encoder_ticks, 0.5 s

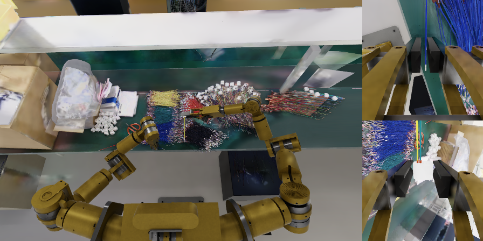R joints -45 59 75 -89 82 81 -141, 517 -55 252, 17 85 -50, -12 52 85, 29. L joints 29 104 -47 -65 -34 118 -141, 410 138 23, 0 1 -100, 96 -28 0, 9. Camera -14 -48 1226, 46 2 -89, -1 -100 -2
1538,2715,2905,1040,2977,2969,438,29,2378,3227,1515,1309,1656,3396,444,9

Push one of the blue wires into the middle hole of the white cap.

1538,2715,2905,1040,2977,2969,438,0,2376,3236,1519,1319,1658,3386,441,10
